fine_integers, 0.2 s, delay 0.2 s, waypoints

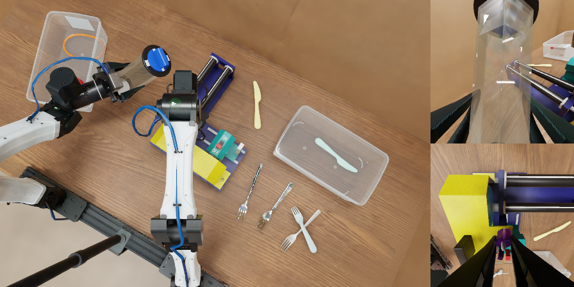R 380 -39 165, 1 -1 -100, 100 -7 1, 23. L 438 173 190, 82 -54 -20, -58 -76 -29, 65. Camera 271 -180 959, 14 8 -99, 49 -87 0
38013,-3905,16541,22925,21355,-10,2289,43783,17307,19008,20799,-9912,18663,6452

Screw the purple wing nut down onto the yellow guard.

38009,-3905,16548,22814,21467,25,5994,43739,17277,19008,20826,-9982,18599,2418
